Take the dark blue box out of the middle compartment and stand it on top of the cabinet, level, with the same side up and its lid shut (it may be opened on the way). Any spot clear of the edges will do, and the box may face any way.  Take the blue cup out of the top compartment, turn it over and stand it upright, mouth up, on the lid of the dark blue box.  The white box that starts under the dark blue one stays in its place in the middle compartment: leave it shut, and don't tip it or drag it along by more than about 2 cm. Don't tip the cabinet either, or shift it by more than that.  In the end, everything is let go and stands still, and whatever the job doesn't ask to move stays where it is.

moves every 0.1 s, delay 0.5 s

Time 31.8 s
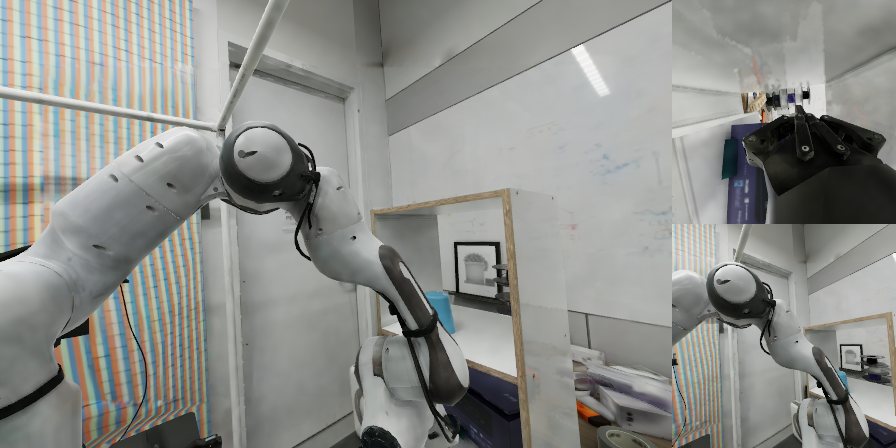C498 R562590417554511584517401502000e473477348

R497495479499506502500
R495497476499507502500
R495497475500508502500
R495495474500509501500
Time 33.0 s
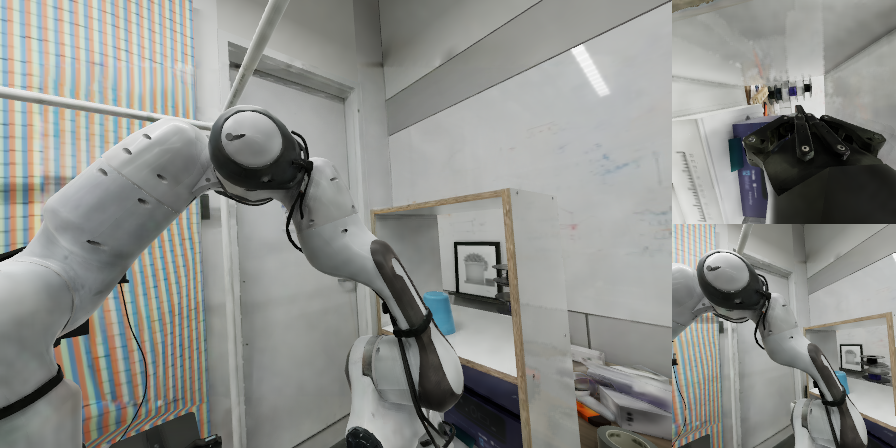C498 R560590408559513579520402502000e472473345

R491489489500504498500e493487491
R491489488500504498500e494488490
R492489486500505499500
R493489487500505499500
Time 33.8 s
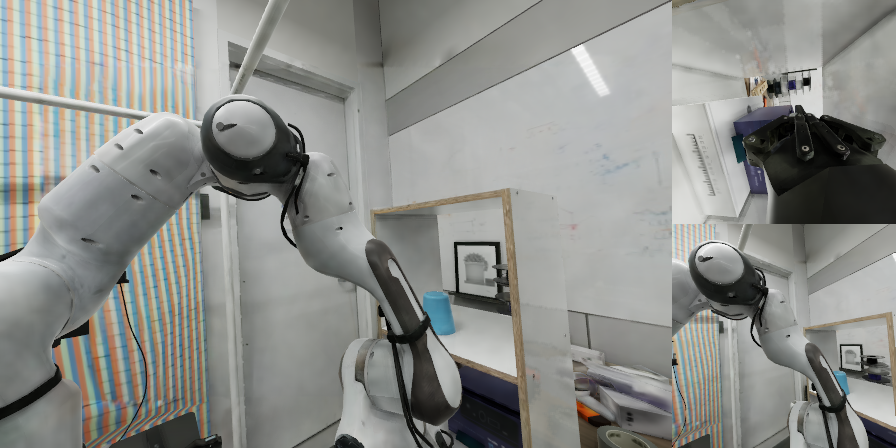C498 R559590403563513577520402501000e471471343

R497489491500504498500
R498490492500504499500
R499491493501503499500
R499492493501503499500
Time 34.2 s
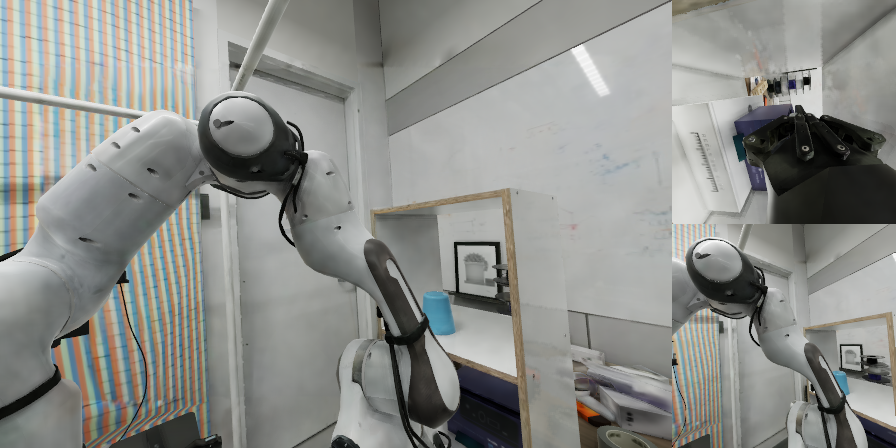C498 R559590402563514577520402501000e471471343

R497493497
R494496503
R493499508
R495500508
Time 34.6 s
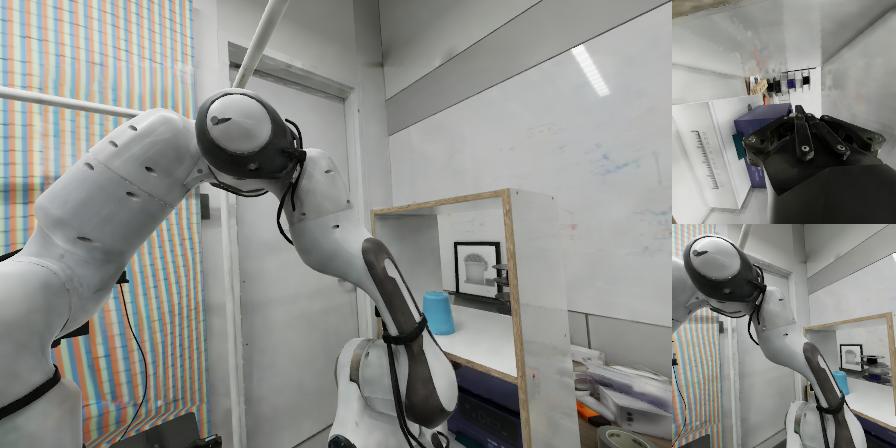C498 R559589400564513575519402501000e470470342

R498501505
R500502502
hold
hold
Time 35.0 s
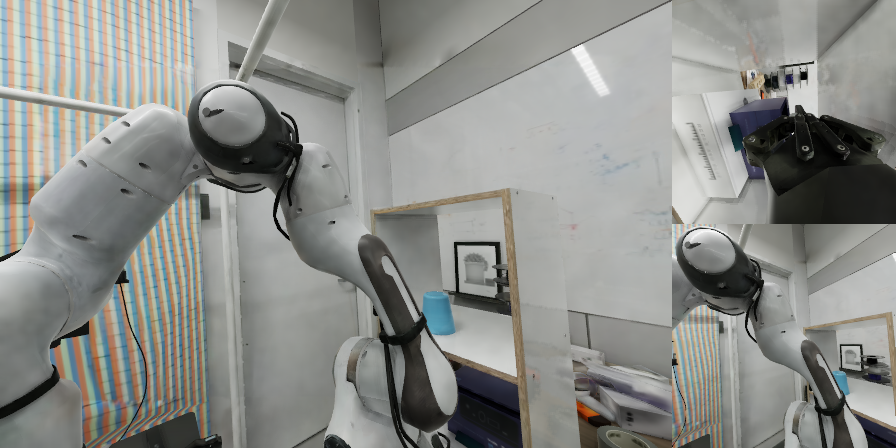C498 R558587398566512574518402500000e470469341

hold
hold
hold
R501502500
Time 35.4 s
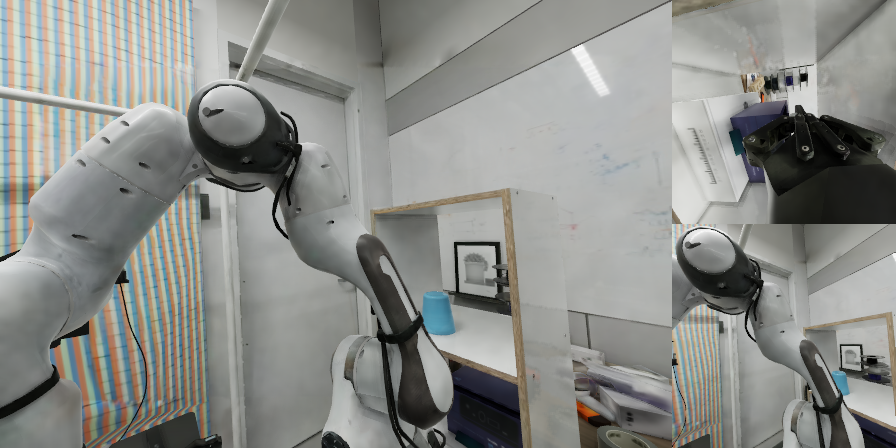C498 R558587400566512574519402500000e470468341

R501502499
R501502499
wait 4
R501504496499500498514
R501506492497499495514
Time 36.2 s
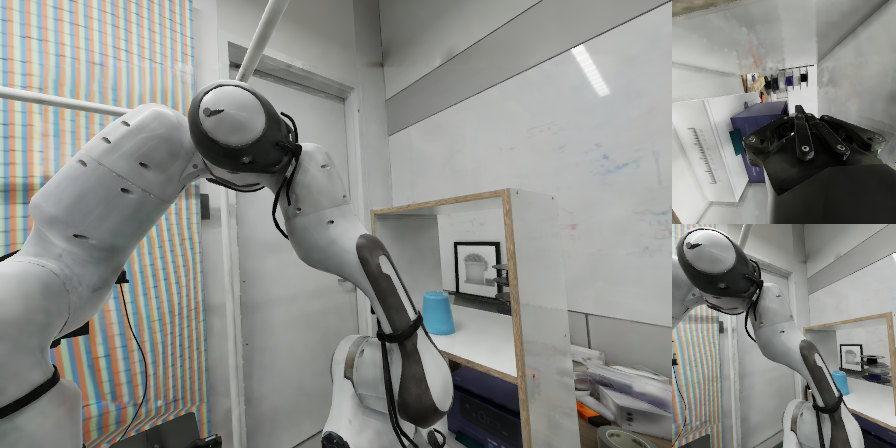C498 R558587399566512574518402500000e470468341

R503507490496499493511
R503509490496499493500
R505509492496498493500
R507508495496498493500
R507506498496498494500
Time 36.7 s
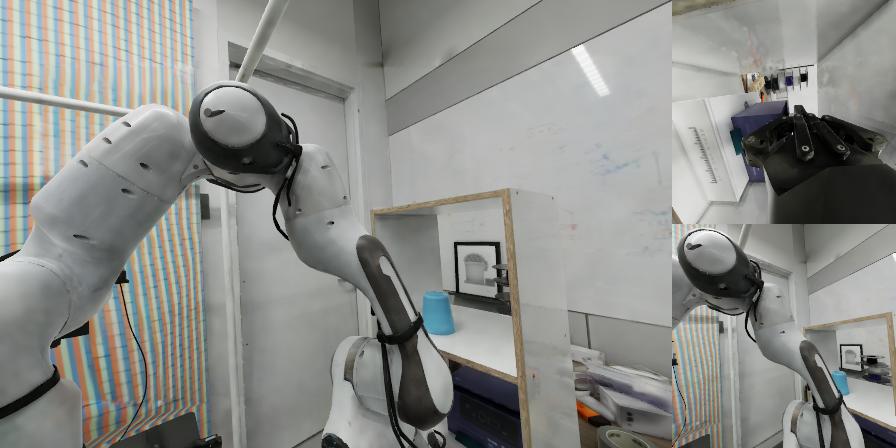C498 R558587399566512574517401500013e470469341

R505504501497498496500
R503502502498498498500
R501501502
R501500502
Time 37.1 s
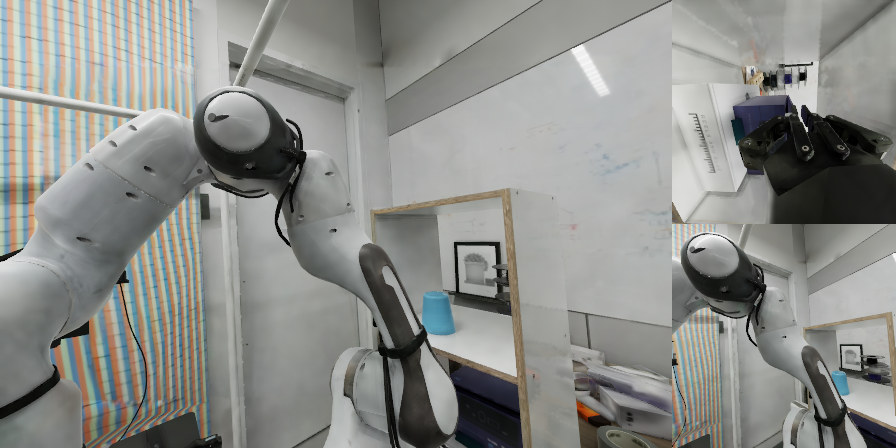C498 R559590395567510573510401504015e472471341

R501501502
R500501502
hold
hold
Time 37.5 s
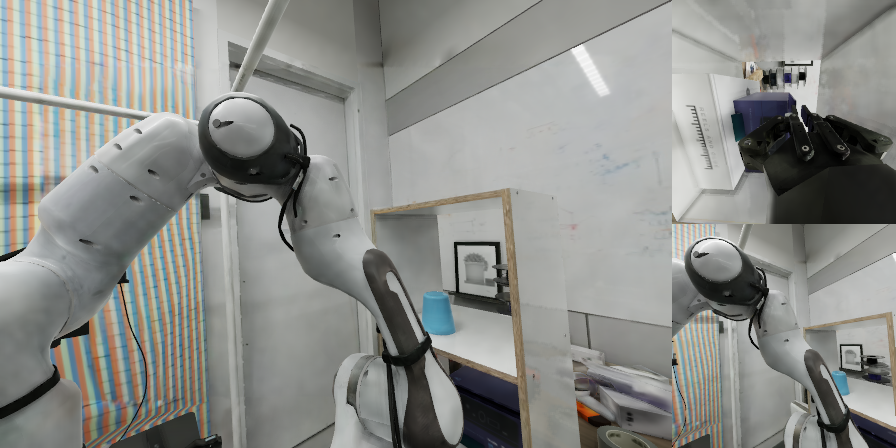C498 R560590395567509573508400505015e473473341

hold
hold
hold
hold
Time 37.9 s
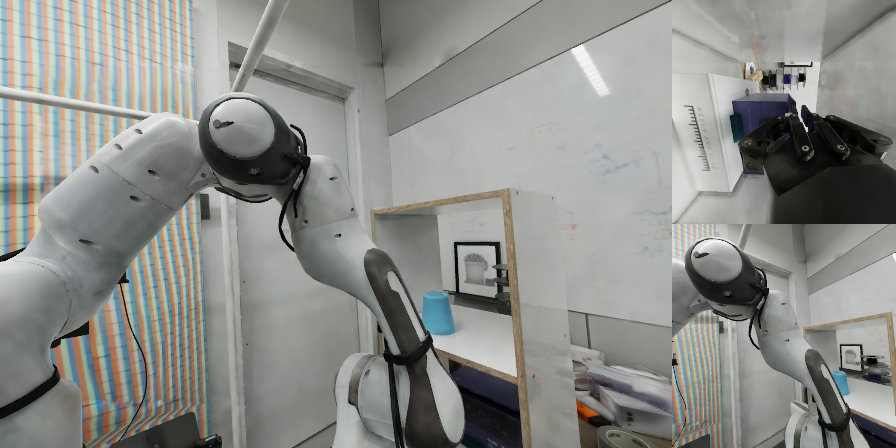C498 R560590395566509574507400506015e473473341

R504501502
R507501504
R508502506
R508503507
R508503508
R508503510
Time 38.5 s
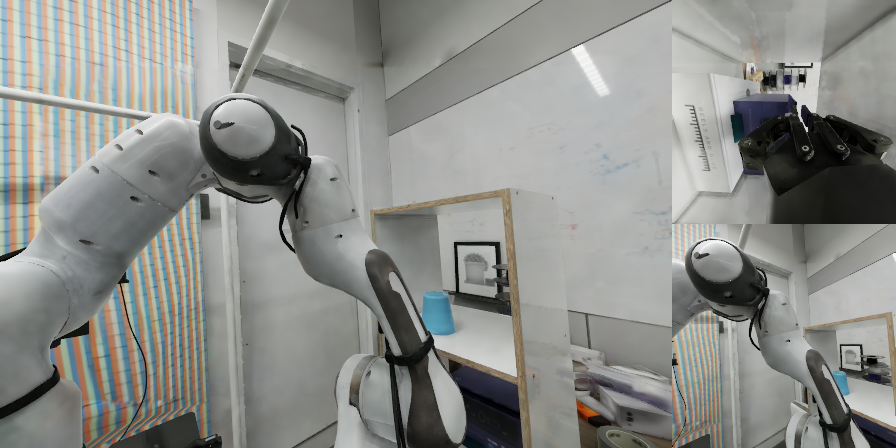C498 R560591395566509575507400506015e473473341

R507503510
R505503509501500502486
R503503507501500502486e502503498
R501503505501500502489
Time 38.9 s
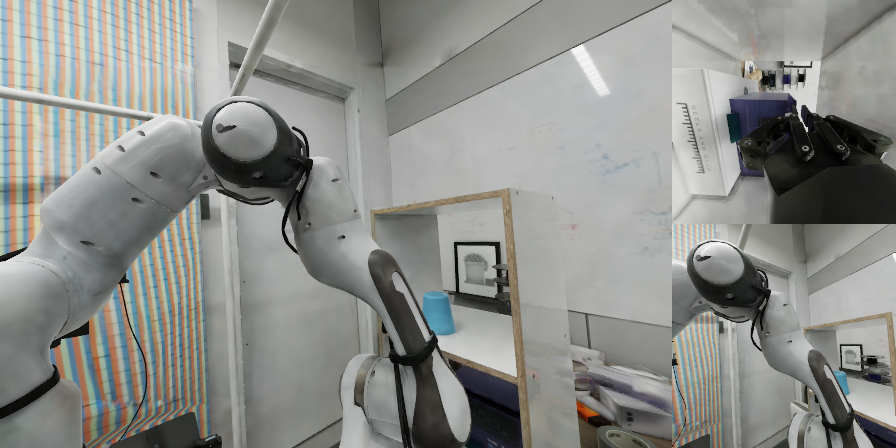C498 R562590396566508575506400506015e473474341

R501502505
R501501504
R500501504
R500501503
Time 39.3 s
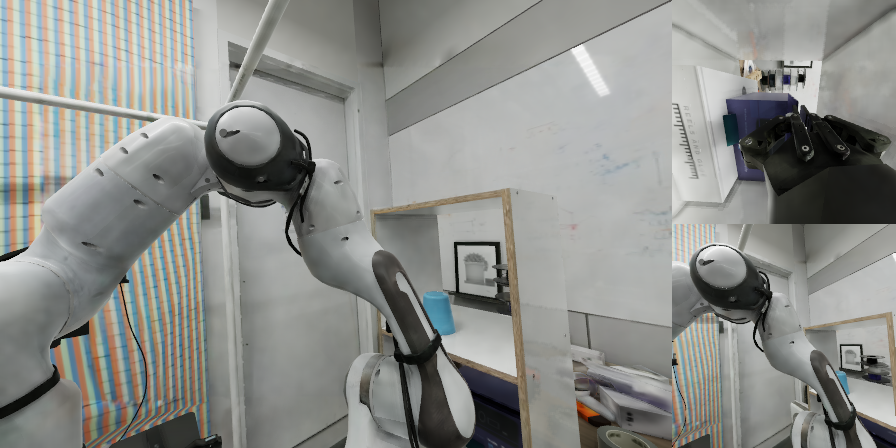C498 R564591397566508575505400506008e474475342

R500501502
hold
hold
hold
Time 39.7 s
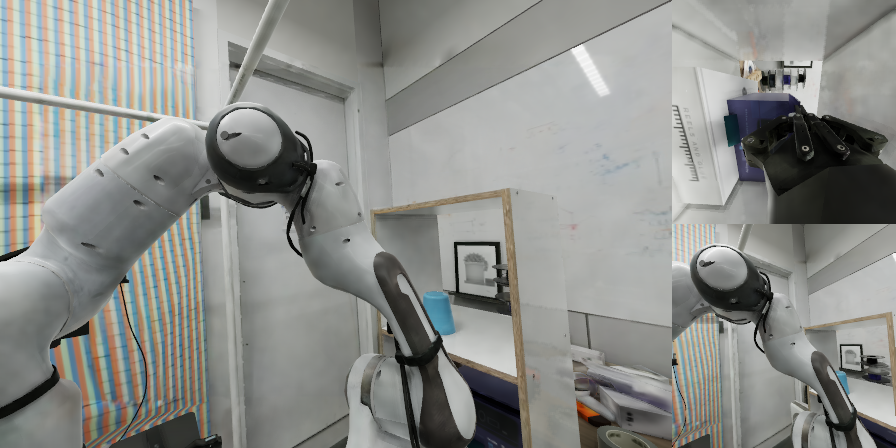C498 R564591398566508575506400506004e474475341

hold
hold
hold
R498499500499500502496
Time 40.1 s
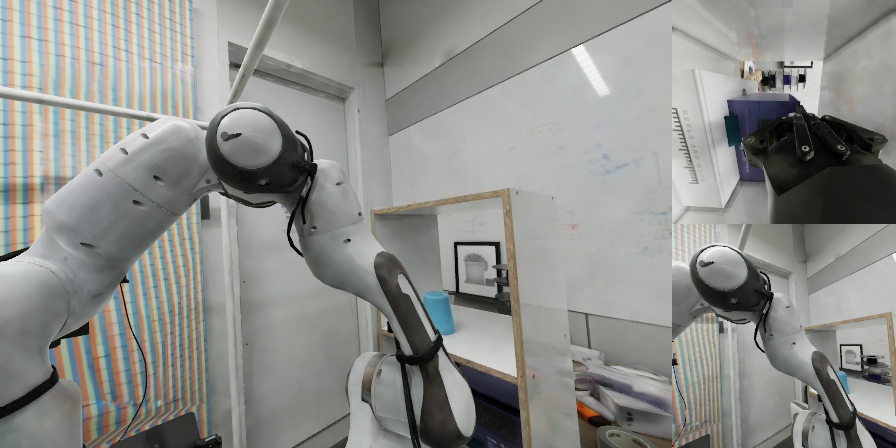C498 R564591399566509575506400506004e474475341

R497497500497500504496
R494494500496500505496
R491489499495500506496
R488487499495500505496
R485487498496500504496
R483487498496500503496
R481488498497500503496
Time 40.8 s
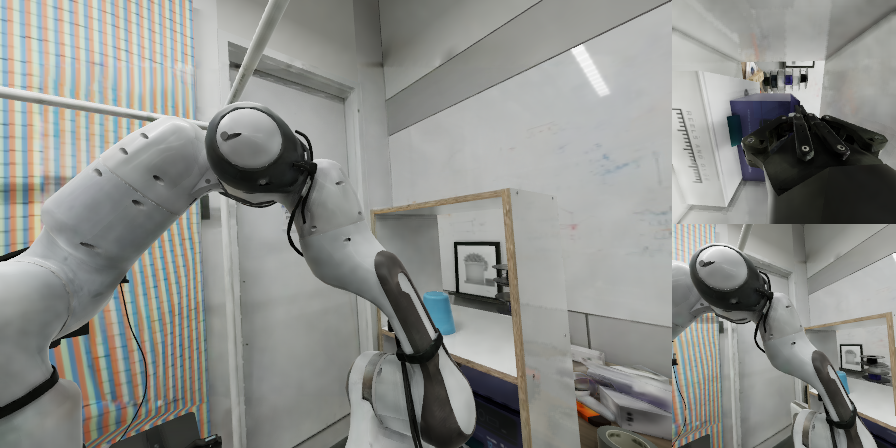C498 R564592399565512575509401507004e474474341

R480489498497500502496
R482490498
R485491498
R488492498
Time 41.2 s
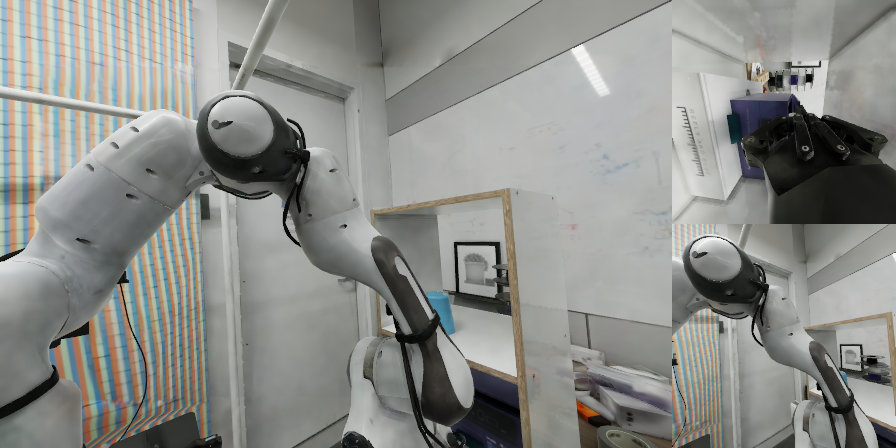C498 R564591398565517574514402511004e472471341

R489492499
R491493499
R495493499
R499494498
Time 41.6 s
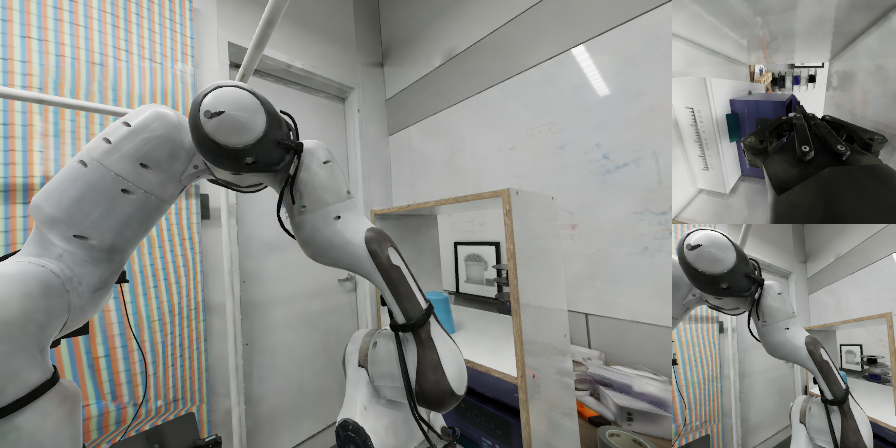C498 R562590398565520574516402513004e470468341

R503495498
R504497499
R504498499
R504499500
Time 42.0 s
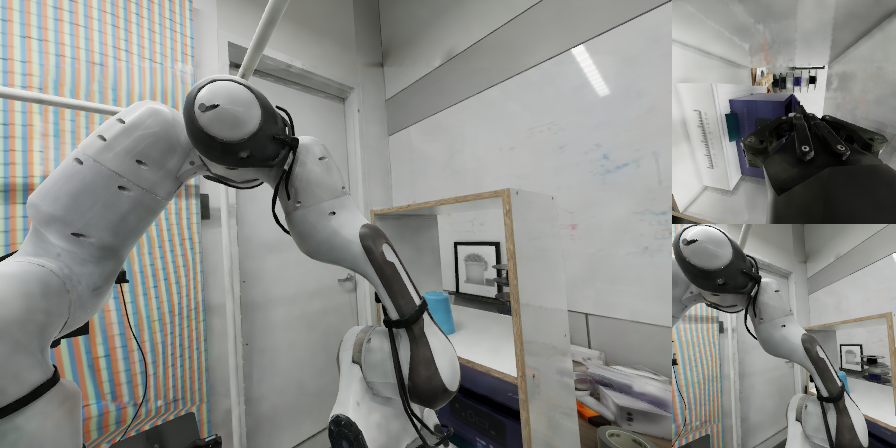C498 R558589398564522574517402514004e468467341

R503500500
R503500500
R503500501
R503500501
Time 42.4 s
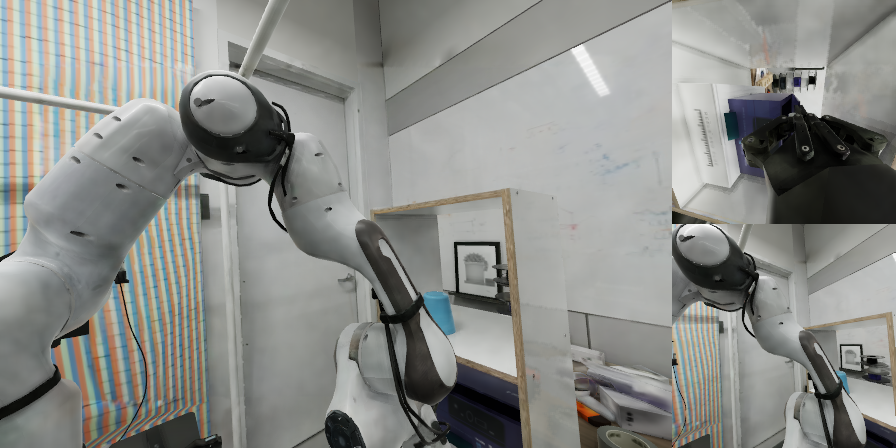C498 R558588398564522574517402514004e467465341

R503500501
R502500501
R502500501
R502501501
hold
R501502500
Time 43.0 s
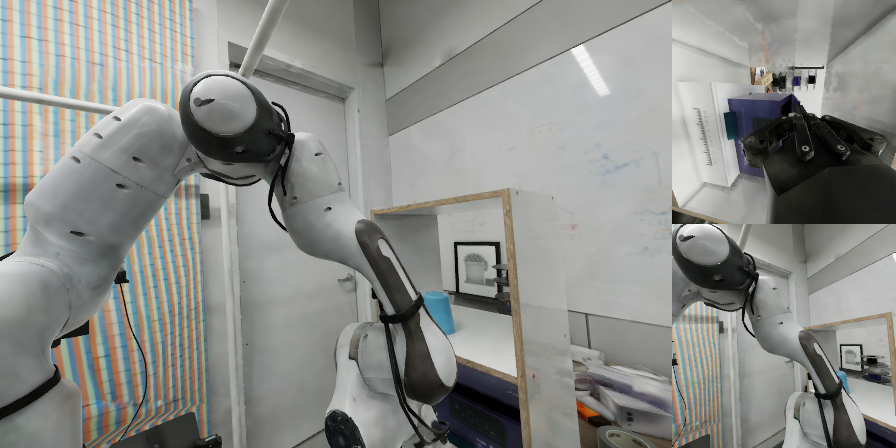C498 R558588398564522573516402514004e467465341

R501502500
R500502500
R500502500
R500502500
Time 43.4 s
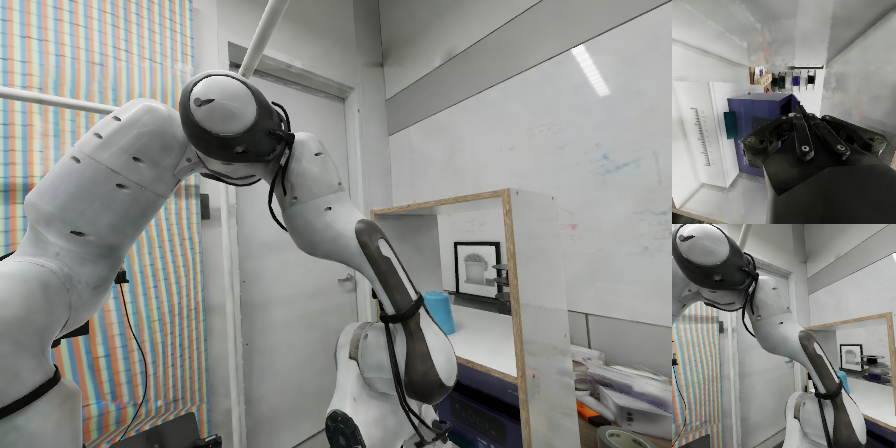C498 R559587398565521573516402514004e467465341

R502502501
R503502503
R504501504
R505501505
R504500504500500501514
R502500503500500501512
R501500502500500501511
R499502501
R499502501
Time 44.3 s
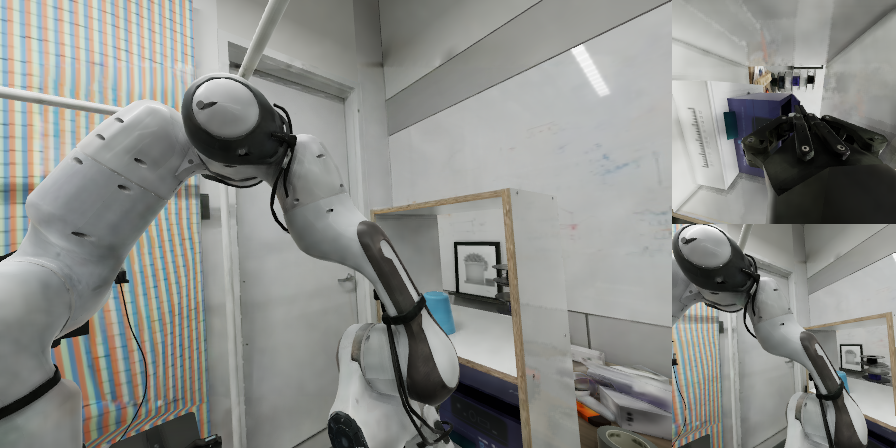C498 R560588398565520574515402514004e468466341

R498502501
R498502501
R498502501
R499502501
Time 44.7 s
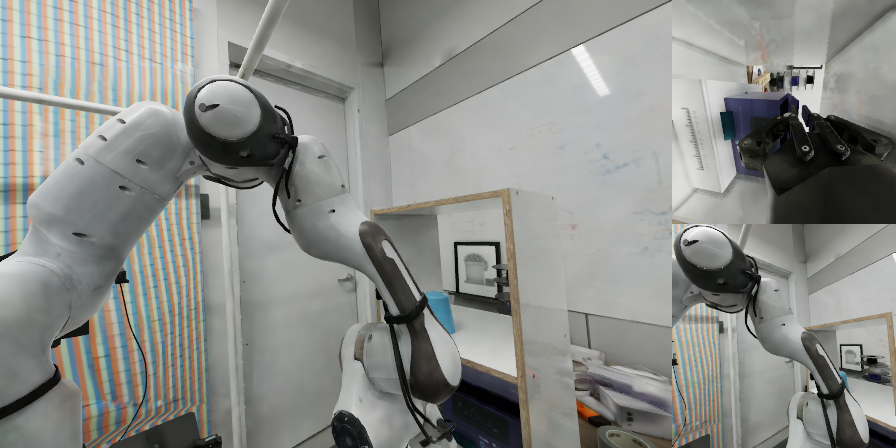C498 R561587399565520574515402514017e468467341

R499502500
R499502500
R495501495
R490499490
R484500488493499496500
R478500486487498490500
R475500487475494480500
R473499490467492472500
R478497495462489466533
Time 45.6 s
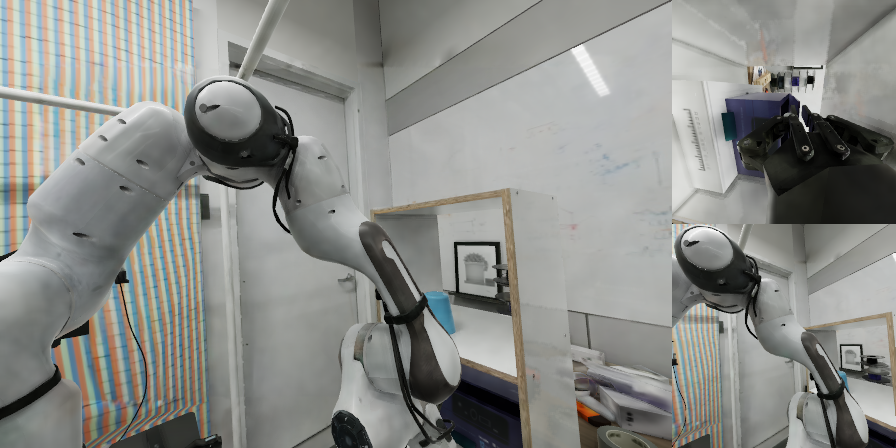C498 R560588399564520574515402514017e468467342

R483496497460488464533
R488496498459486463530
R492496497459486463521
R494496497459485462511
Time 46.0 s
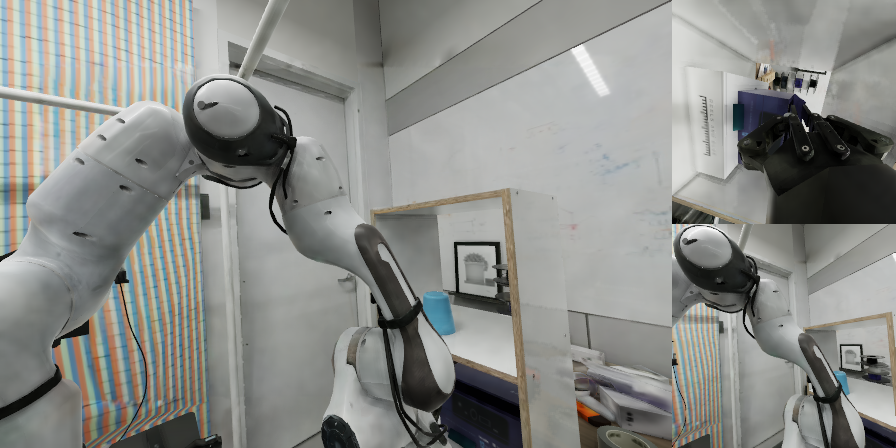C498 R556591396564524573504404528017e467466342

R495497496459484462500
R495498497459484462500
R496499497459484463500
R496498496470488473500
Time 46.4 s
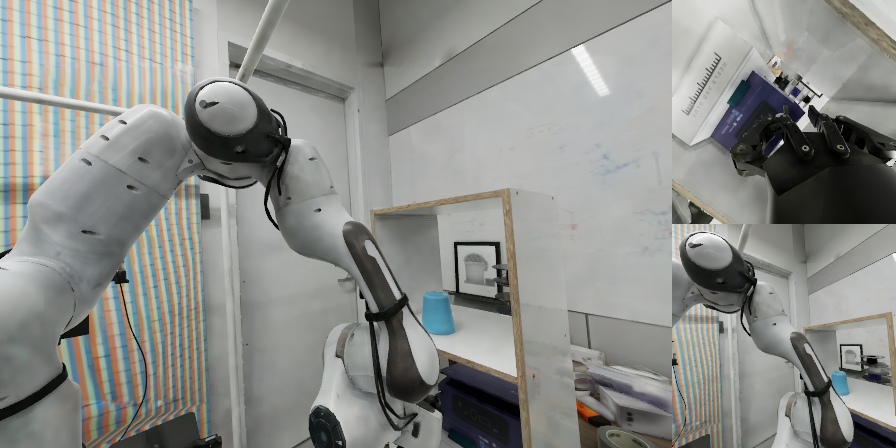C498 R552592397565528571462431562048e464464347

R496498496482493484500e490497511
R497498494490497492500e493497507
R497498494494499495500
R497499494496499496500
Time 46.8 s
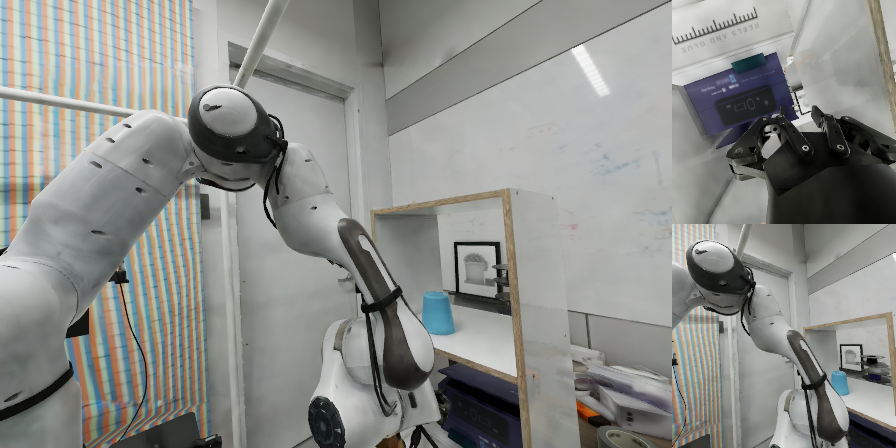C498 R552593397565531570436472572050e461464351

R497499494497499497500
R497498495498500498500
R498497498
R498496500
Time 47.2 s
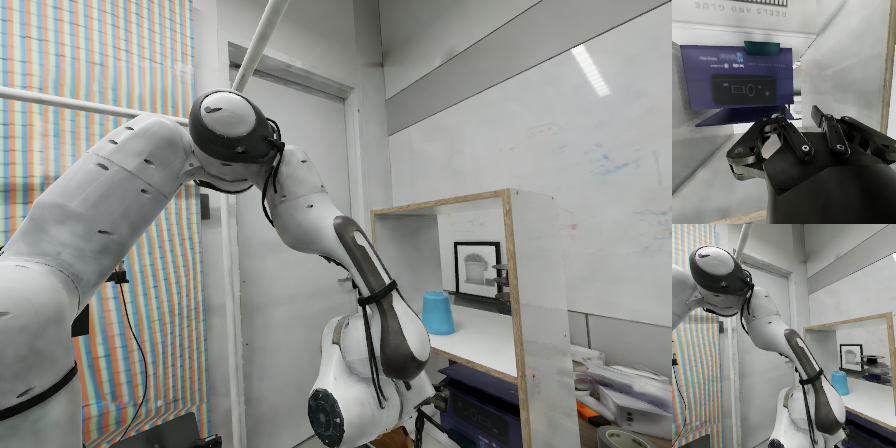C498 R552593398565533569428496569050e459464354

R499496501
R499496501
R500496500
R500496500
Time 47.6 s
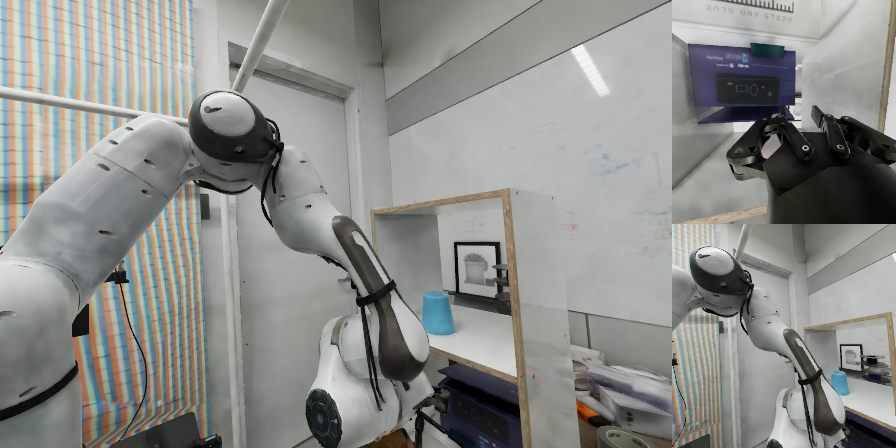C498 R551593396565534568428500569050e459464355

R500497500
hold
hold
hold
